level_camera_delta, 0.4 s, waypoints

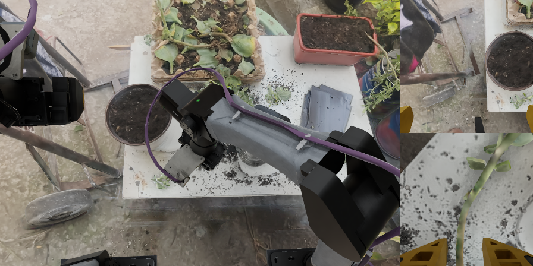R 17 668 190, -4 100 -8, -77 2 63, 26. L -238 403 208, -3 88 48, 100 2 2, 93. Camera 719, 2 94 35, 100 -2 0

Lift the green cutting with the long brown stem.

R498520498499503500499
